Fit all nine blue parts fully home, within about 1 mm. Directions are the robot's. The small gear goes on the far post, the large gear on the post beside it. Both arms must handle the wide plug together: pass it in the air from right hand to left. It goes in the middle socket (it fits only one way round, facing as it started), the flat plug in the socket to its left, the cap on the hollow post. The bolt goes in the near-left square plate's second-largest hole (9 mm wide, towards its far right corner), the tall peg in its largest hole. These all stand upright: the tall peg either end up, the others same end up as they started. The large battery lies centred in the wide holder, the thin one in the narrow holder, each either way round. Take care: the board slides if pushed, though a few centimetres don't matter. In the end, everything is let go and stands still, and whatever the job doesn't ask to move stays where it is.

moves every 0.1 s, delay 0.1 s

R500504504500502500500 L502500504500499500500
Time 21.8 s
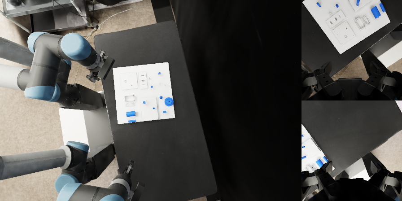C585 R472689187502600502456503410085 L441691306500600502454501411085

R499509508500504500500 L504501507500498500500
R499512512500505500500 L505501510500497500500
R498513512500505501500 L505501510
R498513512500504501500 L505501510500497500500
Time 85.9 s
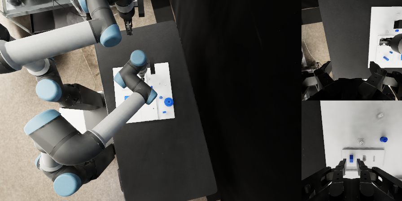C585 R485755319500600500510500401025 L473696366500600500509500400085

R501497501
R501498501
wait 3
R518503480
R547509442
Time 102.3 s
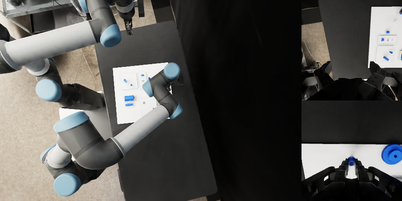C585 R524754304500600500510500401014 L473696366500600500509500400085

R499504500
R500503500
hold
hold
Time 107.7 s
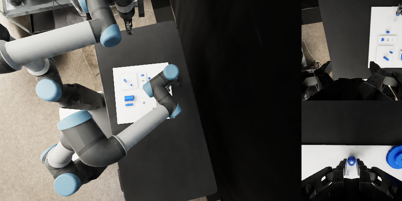C585 R524760304499600500510500401023 L473696366500600500509500400085

R501483500500500500525
R501486500500500499524
R501491501501500499511
R501494501
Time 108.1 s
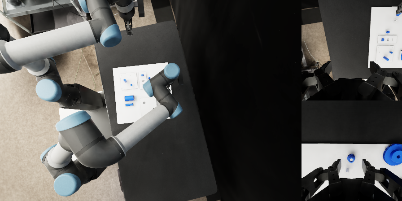C585 R524757303499600499510500401048 L473696366500600500509500400085

R501495501
R501495500
R501495500
R501497500
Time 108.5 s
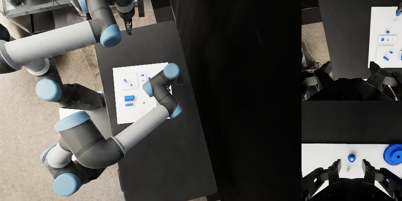C585 R524756304499600500510500401048 L473696366500600500509500400085

hold
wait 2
R506501481
R516505441
R520509405
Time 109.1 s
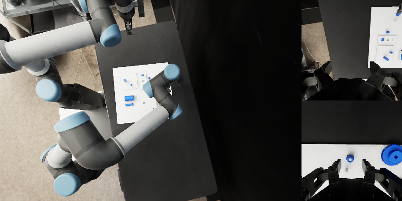C585 R526757296500600500511500401048 L473696366500600500509500400085

R515509411
R506505452
R502502487
hold
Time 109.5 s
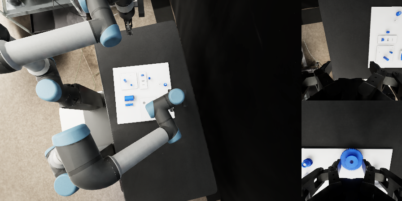C585 R530759274500600500510500401048 L473696366500600500509500400085

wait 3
R499504500
R499509500
R499511500
R499509500
R499506499
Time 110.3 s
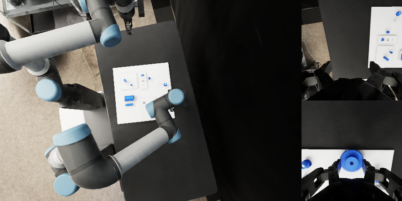C585 R530761274500600501510501401048 L473696366500600500509500400085

R499504499
R498504499
R498504500
R499504500
R500502500
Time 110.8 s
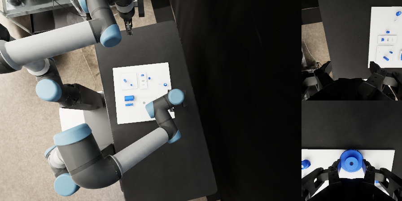C585 R530762274500600500510500401048 L473696366500600500509500400085

hold
hold
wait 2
R500500500500500500460
R500500500500500500460
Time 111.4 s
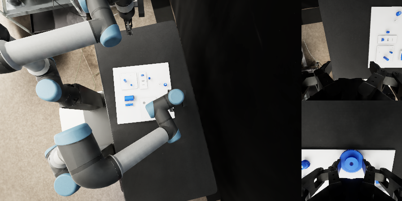C585 R529762274500600500510500401047 L473696366500600500509500400085

R500500500500500500460
R500500500500500500469
R500501500500500500469
R500501500500500500469
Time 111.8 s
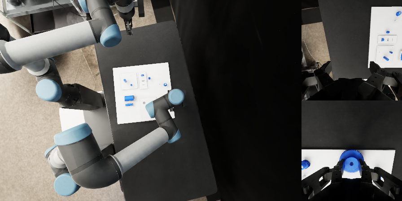C585 R530762274500600500510500401031 L473696366500600500509500400085

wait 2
R499496500
R499492500
R500480500
R501470501
R501475501
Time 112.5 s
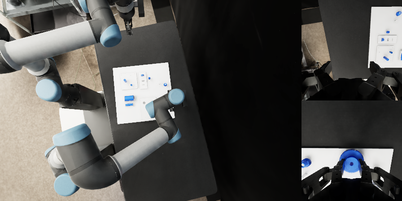C585 R529757274499600500510500401031 L473696366500600500509500400085

R501486501
R501495501
R501495501
R501495500
R501496500
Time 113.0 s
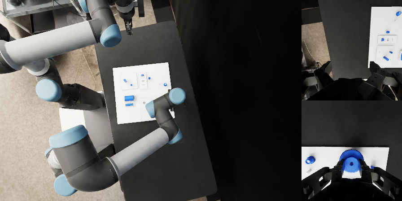C585 R529754274499600500510500401031 L473696366500600500509500400085

R500497500
hold
hold
hold
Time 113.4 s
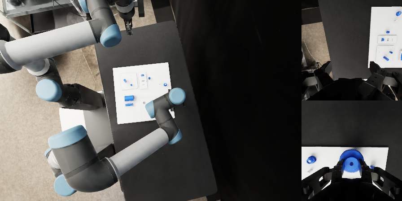C585 R529754274500600500510500401031 L473696366500600500509500400085

hold
R487502533
R457505593
R441508617
R458507577
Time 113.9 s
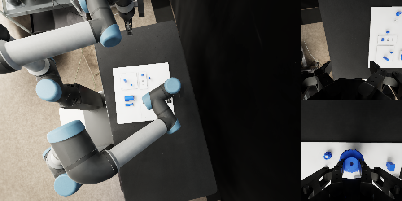C585 R518754300500600501511501401031 L473696366500600500509500400085

R486505523
R500503500
R500503500
R500503500
R500502500
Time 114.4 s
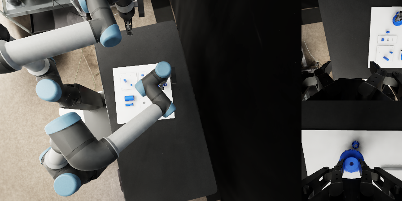C585 R514755305500600500510500401031 L473696366500600500509500400085

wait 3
R500502500
R499502500
R500502500
R499502499
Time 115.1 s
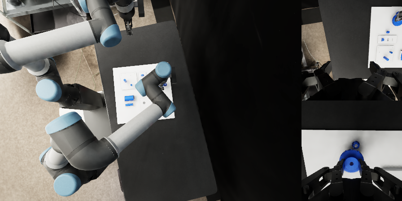C585 R514756305500600500510500401031 L473696366500600500509500400085

R500503500
R499503500
hold
R500501500
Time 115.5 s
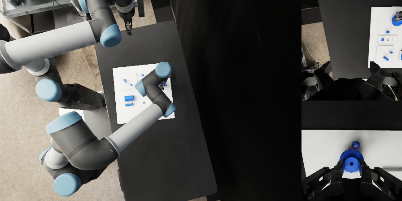C585 R514757305500600500511500401031 L473696366500600500509500400085

hold
R500501500
R500501500
R500501500
R499502500
R499502500
R500502499
R500502500
R499502500
R499503500
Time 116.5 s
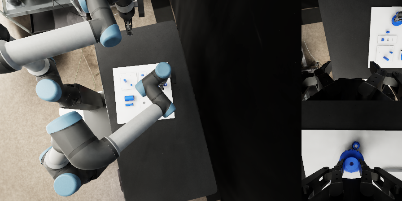C585 R514757305500600500510500401031 L473696366500600500509500400085

R500503500
R500502500
R500503500
R500503500
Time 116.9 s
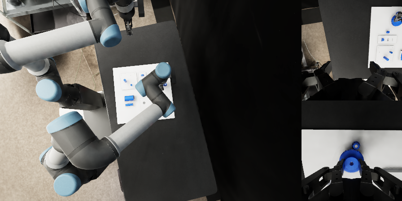C585 R514758305500600500510500401031 L473696366500600500509500400085

R500503500
R500502500
R499503500
R499503500
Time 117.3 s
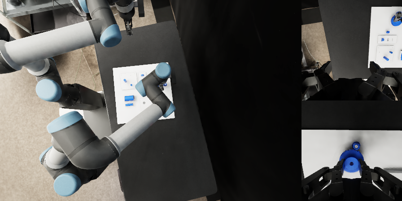C585 R514759305500600500510500401031 L473696366500600500509500400085

R500503500
R500503500
R500503500
R500503500
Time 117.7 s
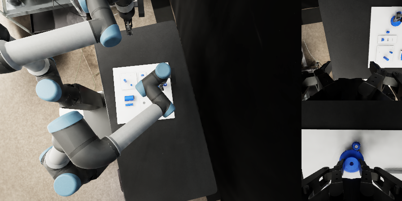C585 R514760305500600500510500401031 L473696366500600500509500400085

R500503500
R500503500
R499503499
R499503499
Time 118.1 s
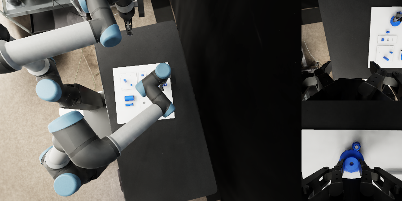C585 R514761305500600500510500401031 L473696366500600500509500400085

R500502500
R500502500
R500503500
hold
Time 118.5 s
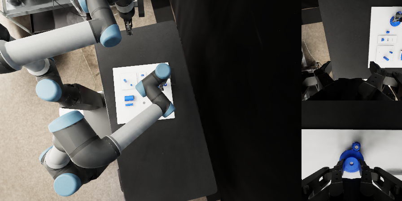C585 R514761305500600500510500401031 L473696366500600500509500400085

hold
hold
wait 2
R500500500500500500514
R500500500500500500510
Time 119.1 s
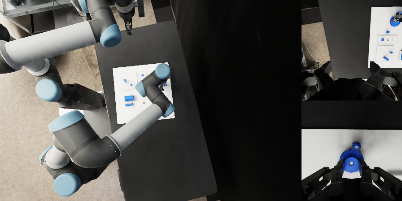C585 R514762305500600500510500401031 L473696366500600500509500400085

R500499500500500500510
R500499500500500500505
R500495500
R500490500
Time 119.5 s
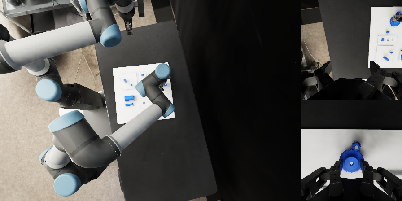C585 R514762305499600500510500401041 L473696366500600500509500400085

R500471500500500500483
R501454501500500500483
R502442501501500499484
R502442501
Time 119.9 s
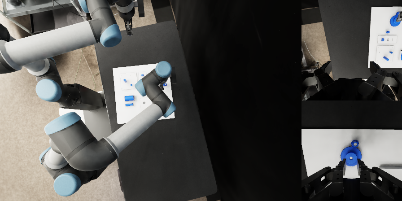C585 R514750305499600500510500401024 L473696366500600500509500400085

R501461501
R501480501
R501495501
R501495501
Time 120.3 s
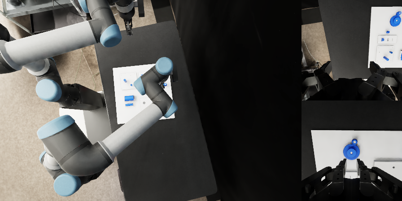C585 R514741305499600500511500401024 L473696366500600500509500400085

R501495501
R501495501
R501496500
R500497500
hold
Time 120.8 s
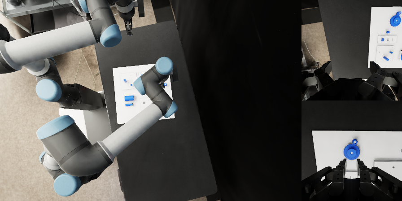C585 R514740305500600501511501401024 L473696366500600500509500400085

hold
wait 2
R500489500
R500479500
R500481500
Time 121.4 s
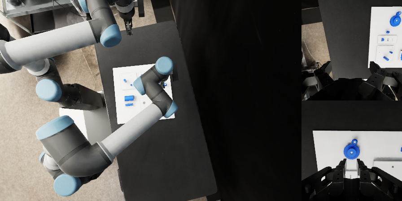C585 R514737305500600501510501401024 L473696366500600500509500400085

R500492500
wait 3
R501501500
R503504499500499499500
R507509497501499497500
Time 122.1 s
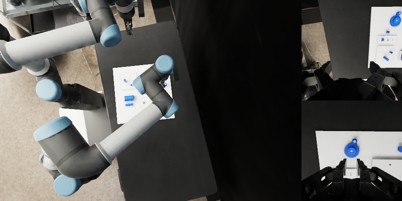C585 R514735305500600501511501401024 L473696366500600500509500400085

R510515493502499495500
R513520490502499493500
R514522487502498492500
R515524484503498490500
